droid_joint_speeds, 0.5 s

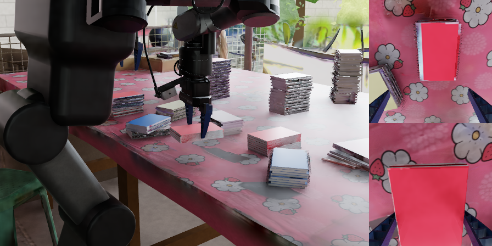R joints -86 -53 90 -122 103 -72 15, 274 -95 63, 0 0 -100, 22 98 0, 80. L joints -89 100 -88 -109 -76 -73 62, 329 385 180, 0 0 -100, -2 100 0, 100. Camera -411 -993 411, 56 78 -28, 81 -58 0

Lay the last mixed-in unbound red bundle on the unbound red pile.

[-0.08, -0.08, -0.01, 0.04, -0.12, 0.01, -0.15, 0.39, 0.00, 0.00, 0.00, 0.00, 0.00, 0.00, 0.00, 0.00]
